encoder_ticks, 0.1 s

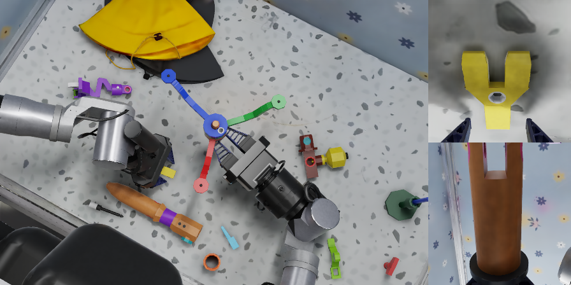R joints -26 -19 17 -59 -128 66 -24, 401 18 172, 26 96 0, -96 26 0, 22. L joints -48 51 -69 -107 60 58 -73, 289 81 18, 2 -26 -96, 99 12 -1, 45. Camera 191 -101 1317, 16 9 -98, 48 -87 0
1748,1832,2239,1380,595,2804,1775,22,1506,2629,1268,833,2727,2706,1216,45

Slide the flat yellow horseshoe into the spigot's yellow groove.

1748,1832,2239,1380,595,2804,1775,0,1514,2621,1276,838,2722,2711,1222,46
